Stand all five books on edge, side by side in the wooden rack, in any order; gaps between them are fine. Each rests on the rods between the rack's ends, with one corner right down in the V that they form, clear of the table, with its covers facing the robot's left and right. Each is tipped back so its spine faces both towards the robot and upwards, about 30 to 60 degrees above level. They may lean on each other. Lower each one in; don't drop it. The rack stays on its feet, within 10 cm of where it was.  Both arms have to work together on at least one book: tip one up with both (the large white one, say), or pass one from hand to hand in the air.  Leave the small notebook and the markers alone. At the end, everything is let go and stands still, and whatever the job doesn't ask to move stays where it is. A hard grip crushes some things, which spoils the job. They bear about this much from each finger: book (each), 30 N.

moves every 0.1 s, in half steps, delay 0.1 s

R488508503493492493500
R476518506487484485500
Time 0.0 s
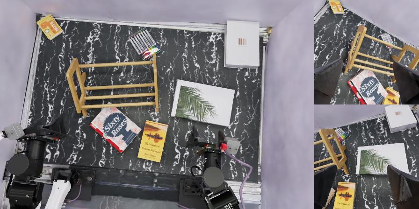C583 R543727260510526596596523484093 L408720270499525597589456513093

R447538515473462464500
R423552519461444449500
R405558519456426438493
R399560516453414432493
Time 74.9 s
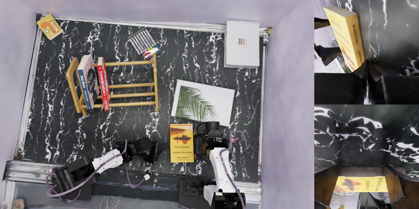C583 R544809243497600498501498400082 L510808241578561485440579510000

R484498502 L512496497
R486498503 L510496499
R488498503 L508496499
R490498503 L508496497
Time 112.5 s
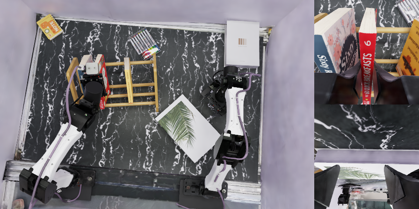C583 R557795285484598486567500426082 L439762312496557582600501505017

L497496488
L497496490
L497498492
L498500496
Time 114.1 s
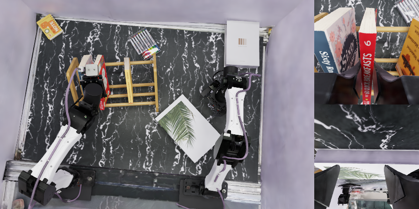C583 R556796284484597485567499426082 L439761311496556583600501505017

R493534495 L498502498498500500516
R492536499 L500500502500500500515
R490534503506500499500 L503496508
R491526509510500499500 L504488502
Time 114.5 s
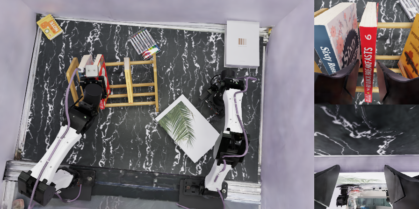C583 R555803281483597481567497426082 L439762309495558581600502505034

R491522509510502497500 L505482493506500497500
R491520507508502499500 L505468471
R491514509508502499500 L507456447
R493508511510502499500 L511454427502504502500
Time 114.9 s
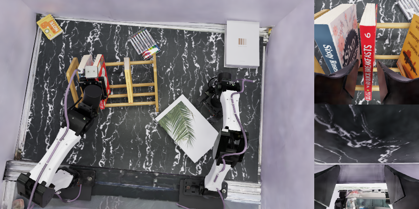C583 R554808280484597481568497427082 L439759308496557582600502504035

R495504511508504499500 L514462414501506506500
R495498511508504499500 L536498414500522520500
R497494512508504499500 L554530415499538534500
R497494510506504497500 L577568418501558552500
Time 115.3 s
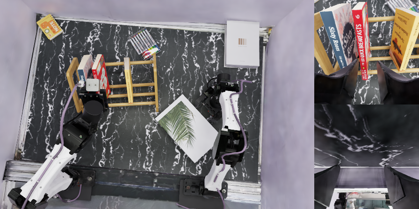C583 R554809280483597482568498427081 L445750295502553585600503495035

R497494508506504497500 L587584423506570564500
R497494508506504497500 L598584431514580567494
R497494508506504499500 L605572438522584564494
R497494508 L609562442528586562492
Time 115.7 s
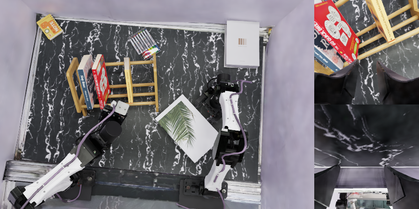C583 R553809280483597482567498426081 L458763279518557580586531459032

R499494508 L615562441532586559500
R501494508 L617570439534588559494
R500494504 L616580435534588561500
R502494502 L616578433538588559494
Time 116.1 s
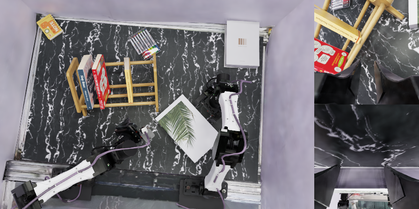C583 R553810280484597484567499425081 L474772267537555574548557433024

R502494502 L620576426537590555500
R502494500 L619576424537592551500
R502494498 L615576423537590549500
R502496496 L607570426536586543500
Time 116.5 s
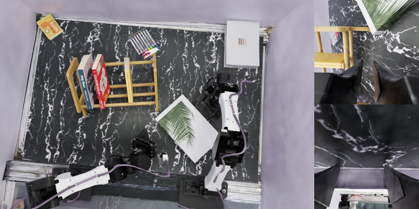C583 R553810281484598486567500425081 L490783256552557563498575434020

R500494496 L602568426534582539500
R500496496 L588560435531572531500
R500496496 L579554444527564526500
R500498496 L565548462519548514500
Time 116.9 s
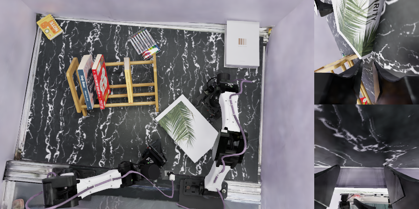C583 R553809282484598486567500425081 L502793246561562550459578453020

R500498496 L556544475513534507500
L545540488508522499500
L538540494504514498500
L534536497501510494500
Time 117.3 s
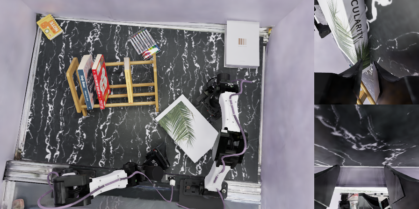C583 R553809281484598485567500425081 L507800243563563545447577465020

L530534499499508494500
L528530501499506494500
L526530502499506494500
L524524500499506494500
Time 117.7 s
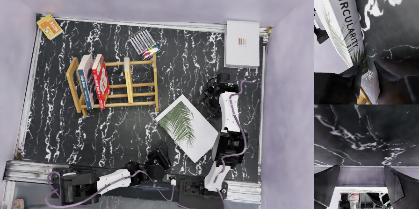C583 R553809281484598485567500425081 L509804243564563544446578467020

L524520500497506494500
L520512500497504494500
L518510500497504494500
L516510500498504496500
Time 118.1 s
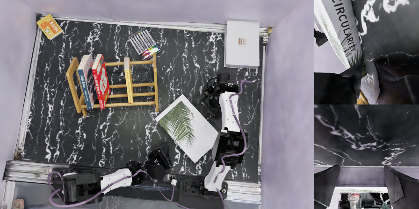C583 R553809281484598485567500425081 L510806243565563544446578468020

L516510500
L514512501
L514512501
L510512501
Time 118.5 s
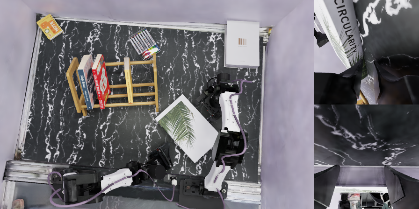C583 R553809281484598485567500425081 L511806243565562543447578468020

L506508501
L502508500
L498508498
L496508498
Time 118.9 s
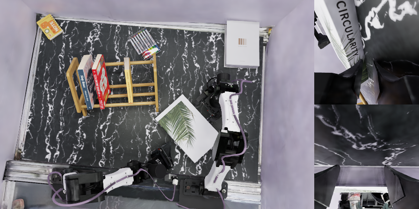C583 R553809281484598485567500425081 L513806243567561543448579468020

L496508498
L496508498
L496508498
L496508498
L496508498
L496508498
R500504500 L498506500
R500508500 L500504504
R500516500 L507502509
R500524500 L513500515
R500530500 L516498521
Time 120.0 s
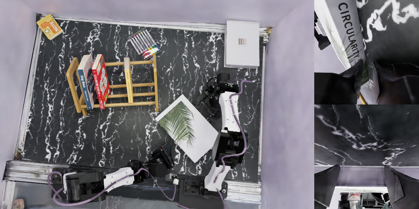C583 R553809281484598486567500425081 L514806244567561542448579468019

R500532498 L516496521
R499534494 L512496517
R499532490 L509494513
R499532486492500501500 L509494513
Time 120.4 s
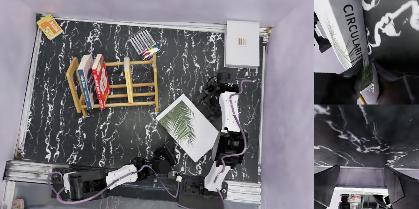C583 R553809283484598488567502425081 L517806246567562541448579467019

R498532484492500501500 L509492515
R498532484492500501500 L507492513
R498532484492500501500 L505490514
R498532482492500501500 L507490513
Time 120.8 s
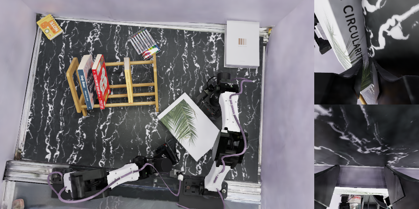C583 R553809283484598489567502426081 L518806247567562541447578467019

R498530482490500501500 L507490513
R498528480490500501500 L507490511
R498528480490500501500 L505488514
R496530480490500501500 L507488511504498496500
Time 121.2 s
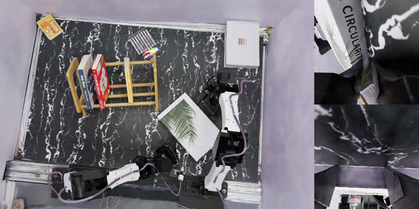C583 R553809283484598489567502426081 L518806247566563541446577467019

R498530480490500501500 L505490512504498496500
R498528480490500501500 L507490511504498496500
R498528480490500501500 L505490512504498496500
R498528480490500501500 L507488511506498495500
R498528480490500501500 L507488511506498495500
R498530480490500501500 L507488511504498496500
R498528480490500501500 L507490511504498496500
R498528480490500501500 L507488511504498496500
R498528480490500501500 L507488513506498495500
R498528480490500501500 L507490513
R498530480490500501500 L510492517
R498530480490500501500 L514494519504500496500
R498528480490500501500 L518496522
R498528480490500501500 L518496524506500495500
R498530480490500501500 L521498526505502493500
R496528480490500501500 L520494524509502487507
R496530478490500501500 L518490524510502481507
